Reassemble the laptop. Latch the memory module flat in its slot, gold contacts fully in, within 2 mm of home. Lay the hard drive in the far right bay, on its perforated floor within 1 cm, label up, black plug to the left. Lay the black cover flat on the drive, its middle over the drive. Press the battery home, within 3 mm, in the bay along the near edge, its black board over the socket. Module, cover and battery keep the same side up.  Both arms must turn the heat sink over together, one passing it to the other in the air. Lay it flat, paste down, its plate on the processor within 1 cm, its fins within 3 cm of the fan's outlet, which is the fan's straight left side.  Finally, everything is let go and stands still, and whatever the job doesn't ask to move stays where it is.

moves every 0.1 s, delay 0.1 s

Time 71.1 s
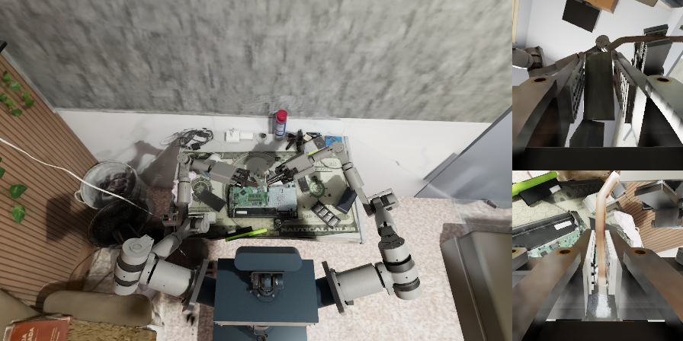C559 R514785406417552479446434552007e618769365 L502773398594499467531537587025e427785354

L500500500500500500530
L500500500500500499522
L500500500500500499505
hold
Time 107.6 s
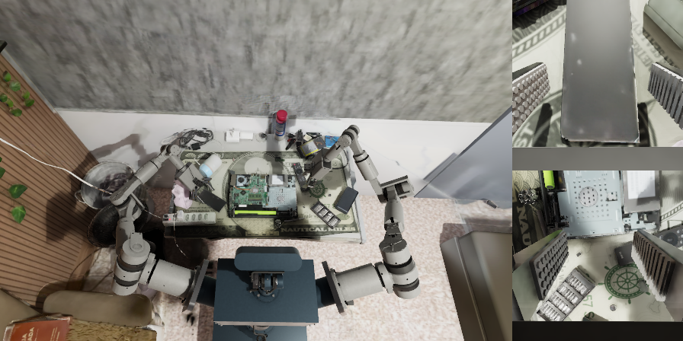C559 R555790408470595501512502599053e628753373 L440831408548581467444500417078e368754370

L500503500
L500503500
L500503500
L500503500
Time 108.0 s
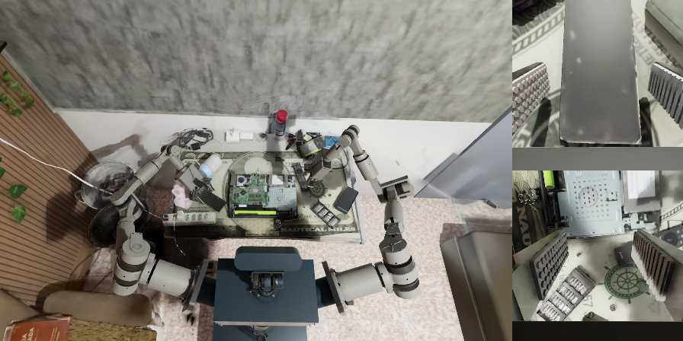C559 R555790408470595501512502599053e628753373 L440832408548581467444500417078e369755370

L500502500
L500502500
L500503500
L500503500
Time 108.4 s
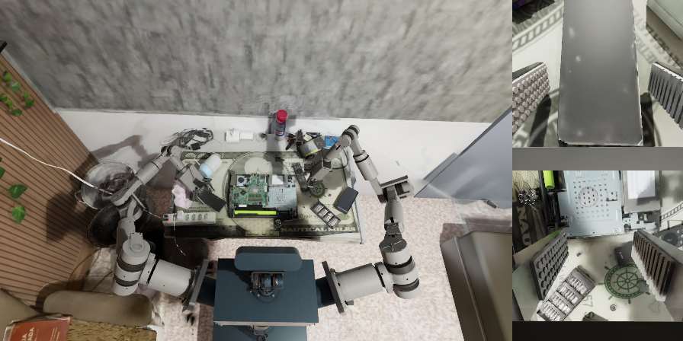C559 R555790408470595501512502599053e628753373 L440833408548581467444500417078e369755370

hold
L500502500
L500502500
L500502500
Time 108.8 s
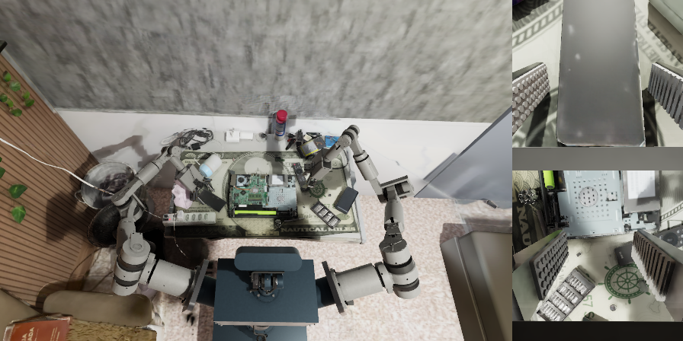C559 R555790408470595501512502599053e628753373 L440834408548581467444500417078e369756370

L500503500
L500502500500500500495
L500500500500500500495
L499500500500500500495
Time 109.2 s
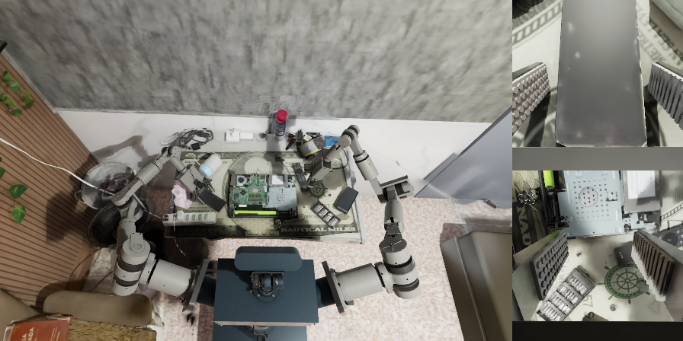C559 R555790408470595501512502599053e628753373 L440834408548581467444500417077e369756370

L500501500500500500495
L500501500500500500495
L500501500500500500495
L500501499500500500495
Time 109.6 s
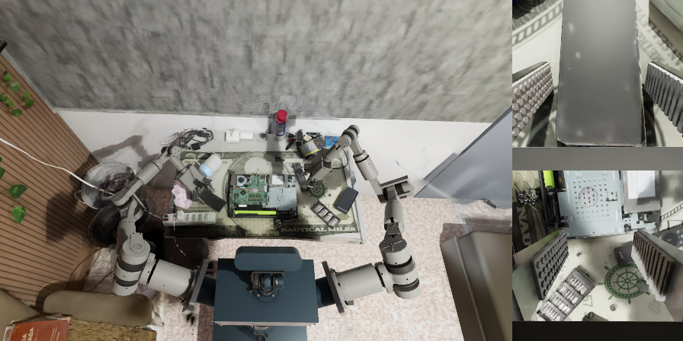C559 R555790408470595501512502599053e628753373 L440834408548581467444500417072e369756370

L500501499500500500495
L500501500500500500495
L500501500500500500495
L500501499500500500495
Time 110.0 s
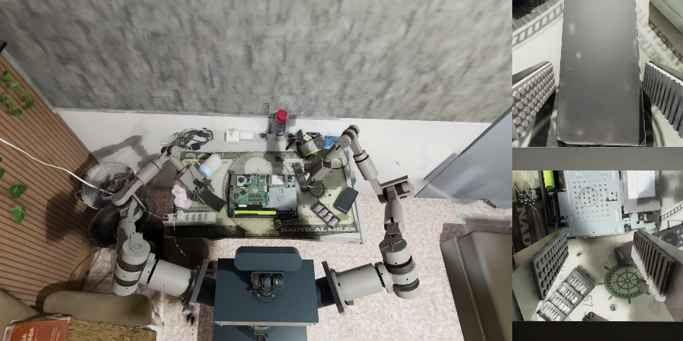C559 R555790408470595501512502599053e628753373 L440834408549581467445500417070e369756370

L499502499500500501495
L498502500500500501495
L499501500500500500495
L500501499500500500495
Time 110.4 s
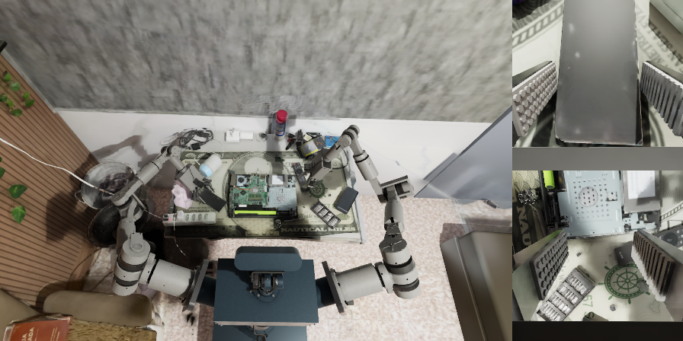C559 R555790408470595501512502599053e628753373 L440833408549581468445500417067e369756370

L499501499500500500509
L500495500
L500489500
L500491500
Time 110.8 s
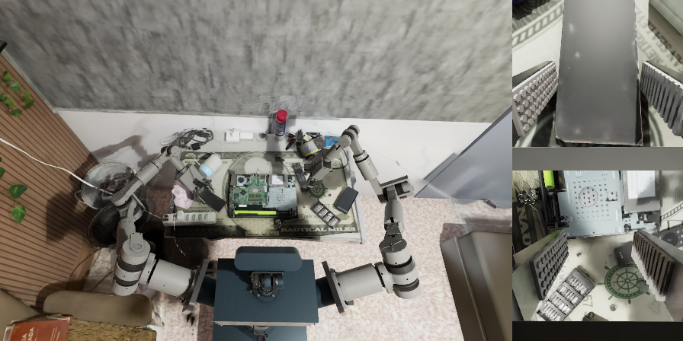C559 R555790408470595501512502599053e628753373 L440833407548582467444499417067e369755370

L500491501
L500489501
L500488501
L500487500
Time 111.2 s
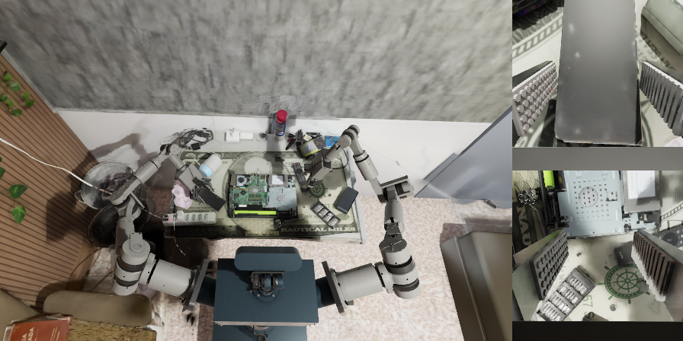C559 R555790408470595501512502599053e628753373 L440829408548582467444499417067e368754370

L500487500
L500488501
L500488501
L500487501
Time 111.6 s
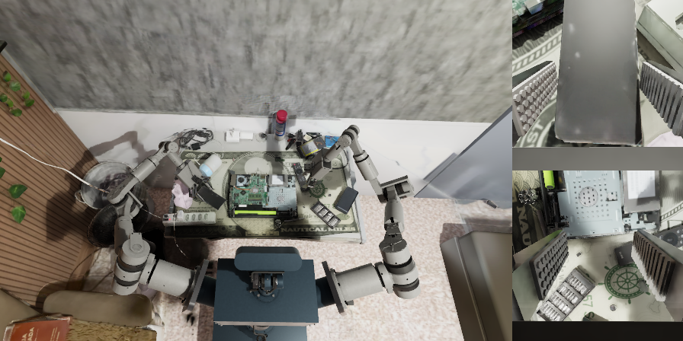C559 R555790408470595501512502599053e628753373 L440824408548582467444499417067e366751371

L499493501
L499498501
hold
hold
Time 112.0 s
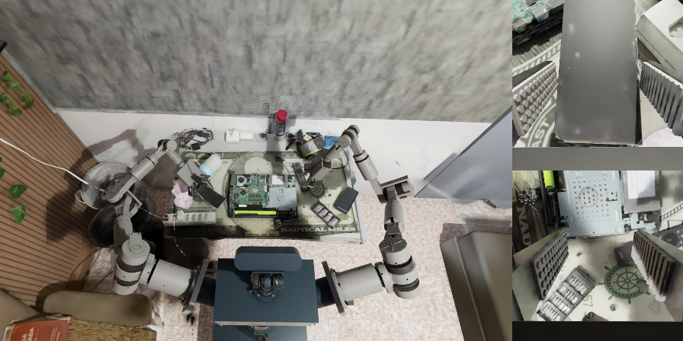C559 R555790408470595501512502599053e628753373 L440821408548582467444499417067e366750371

hold
L504501503e503501501
L516502512502497501500e512505505
L532502523503493502500e523510508
L547502530503490501500e535513511
L560501535503487500500e545515512
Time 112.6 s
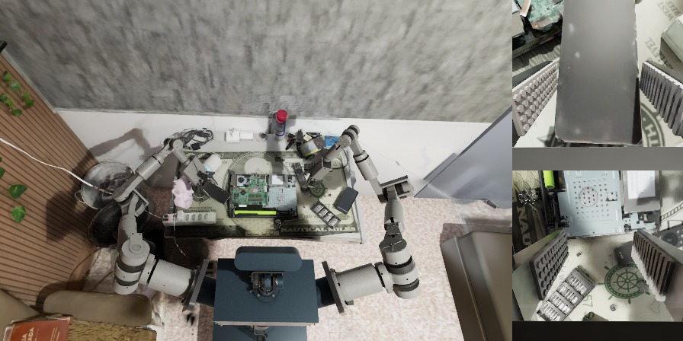C559 R555790408470595501512502599053e628753373 L449822415548584474451500413067e374753373

L569499535503485500500e553516511
L577497532502483499500e559516508
L582495527501483498500e563513505
L583494520500483497500e565511501
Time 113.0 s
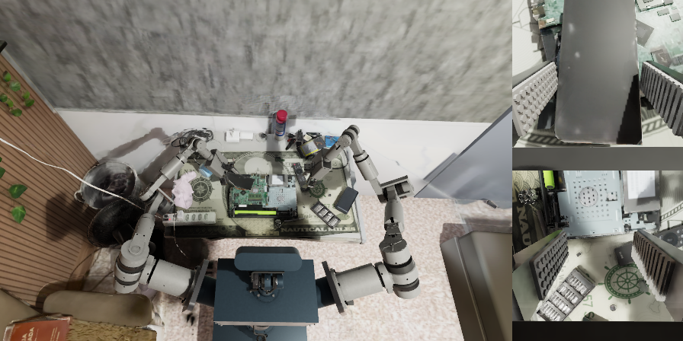C559 R555790408470595501512502599053e628753373 L479822430552585490475504403067e396759376

L581494512499484497500e563509496
L575496504498486497500e559506493
L567496497497488497500e552504490
L555497493497490497500e543503490
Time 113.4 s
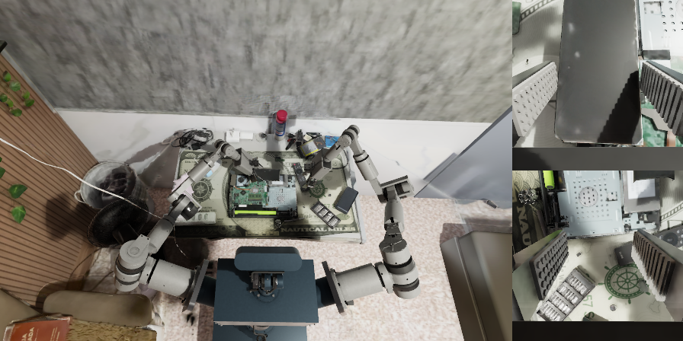C559 R555790408470595501512502599053e628753373 L511820435556583502500502400067e421763374

L541498493498493498500e531502491
L524499494498496499500e519500495
L509499497e507500498
L502500500
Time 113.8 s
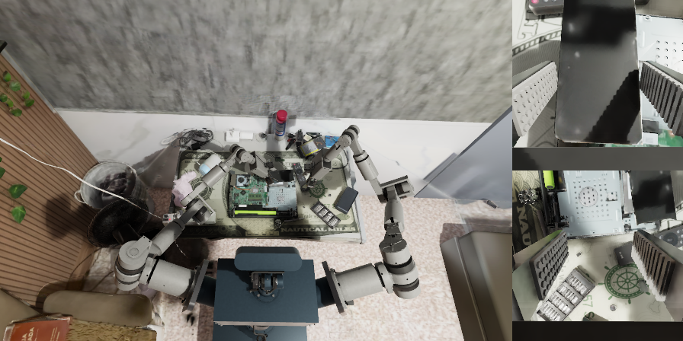C559 R555790408470595501512502599053e628753373 L526819432558581505510499400067e434764371

hold
hold
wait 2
L500505498
L501511497
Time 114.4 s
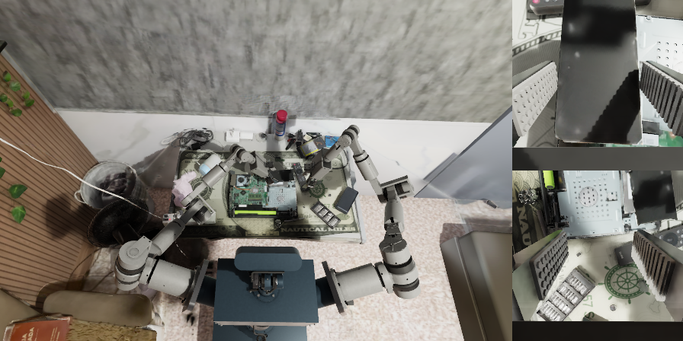C559 R555790408470595501512502599053e628753373 L526819432558581505510499401067e434764371

L500512498
L500510498
L500510499e493498503
L499511500e492497504
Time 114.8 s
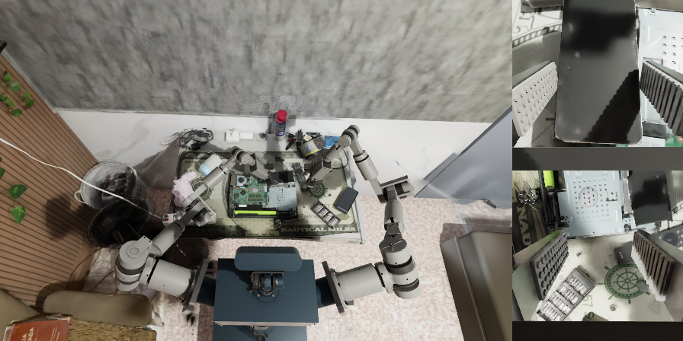C559 R555790408470595501512502599053e628753373 L527823431559581505510499401067e434765370

L496509501
L499505500
L500505500
L500503499500501500514
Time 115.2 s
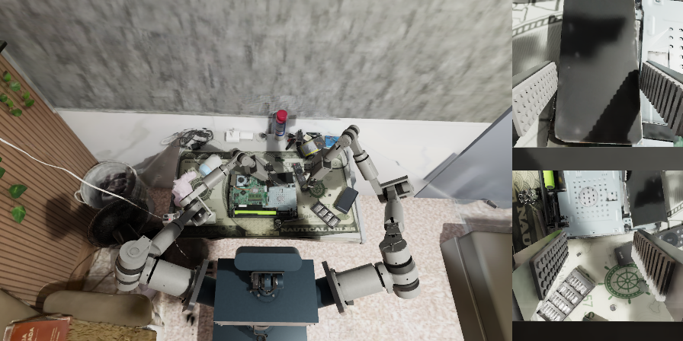C559 R555790408470595501512502599053e628753373 L526827432558581505511499401067e432765370

L500501499500501500513e497498502
L500500500500500500511
hold
hold
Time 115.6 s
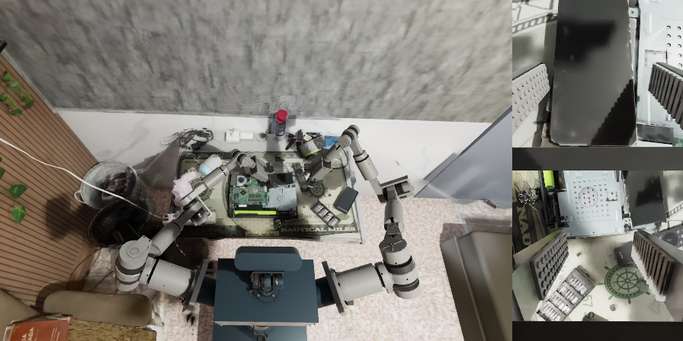C559 R555790408470595501512502599053e628753373 L527827431558581504509499400078e432765371

hold
hold
L500495501
L499491502
